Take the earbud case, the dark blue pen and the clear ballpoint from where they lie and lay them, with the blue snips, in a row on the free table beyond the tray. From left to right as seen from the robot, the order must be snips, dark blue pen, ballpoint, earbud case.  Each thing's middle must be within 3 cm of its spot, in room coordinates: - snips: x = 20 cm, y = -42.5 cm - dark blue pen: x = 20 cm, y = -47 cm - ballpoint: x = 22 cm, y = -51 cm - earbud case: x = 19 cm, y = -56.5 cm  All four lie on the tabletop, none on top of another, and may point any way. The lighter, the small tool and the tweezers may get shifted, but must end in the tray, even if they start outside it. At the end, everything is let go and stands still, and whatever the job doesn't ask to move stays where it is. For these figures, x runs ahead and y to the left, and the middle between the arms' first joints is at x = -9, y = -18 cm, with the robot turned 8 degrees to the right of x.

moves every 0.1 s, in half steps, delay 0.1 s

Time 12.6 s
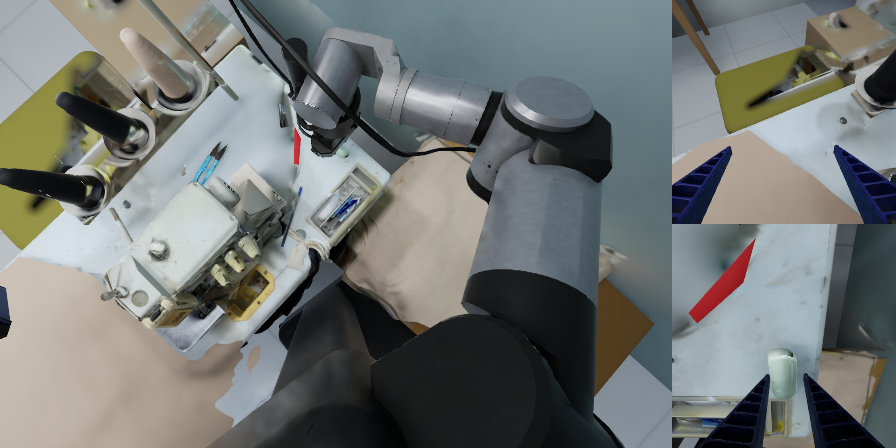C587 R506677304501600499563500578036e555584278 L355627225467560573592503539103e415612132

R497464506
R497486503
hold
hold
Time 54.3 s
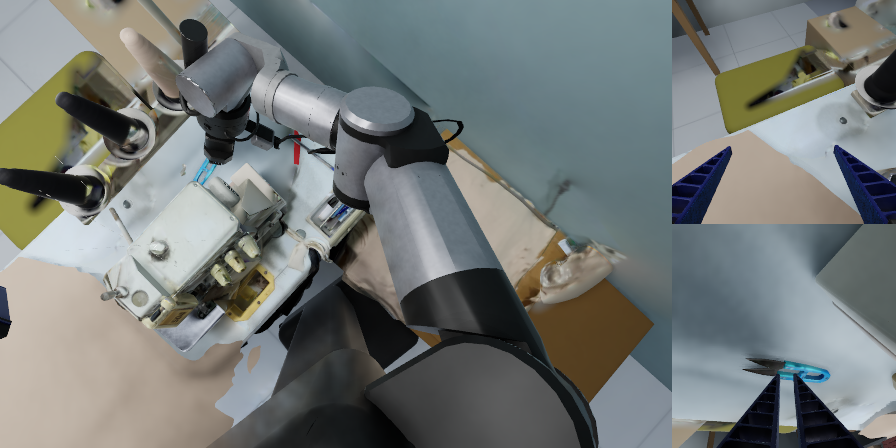C587 R435677297470594482499481402016e512589276 L355627225467560573592503539103e415612132

R482502493510484504500
R482502493510484504500
R484500496506488503500
R487500496506490503500
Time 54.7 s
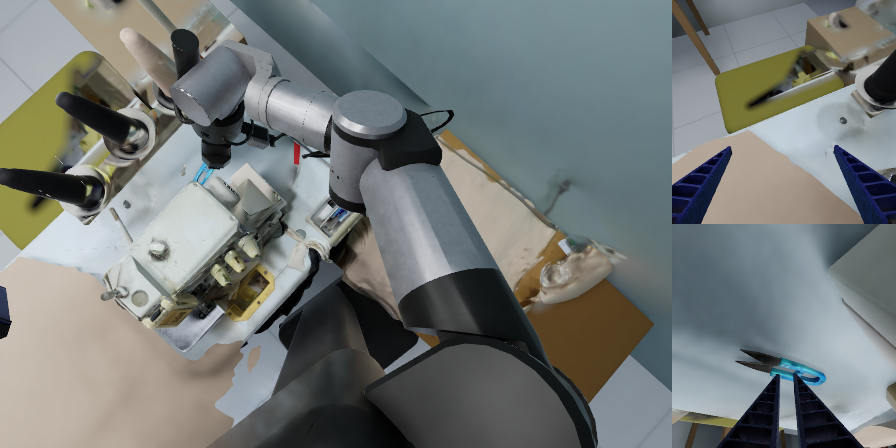C587 R432678295470594484511487401016e511589276 L355627225467560573592503539103e415612132

R489500497506490503500
R489500495507488504500
R489500495507490504500
R490502496506490503500
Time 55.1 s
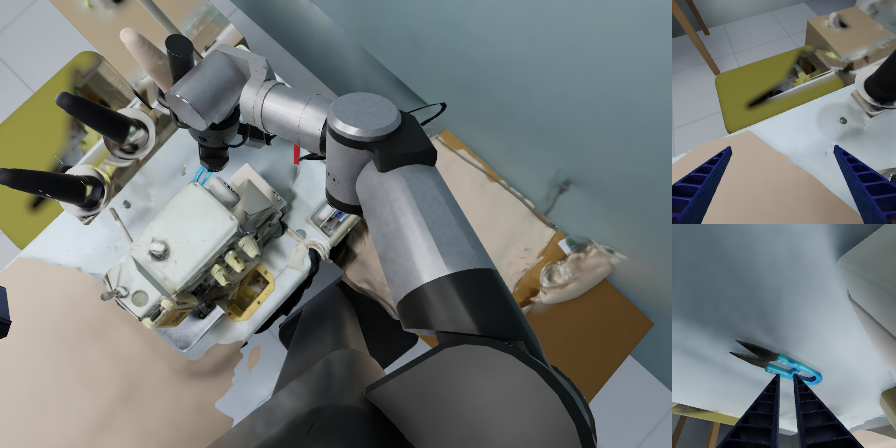C587 R430678294469594485518490402016e510590275 L355627225467560573592503539103e415612132

R491502497507490501500
R491500497506492503500
R490498496506492503500
R491500497506492503500
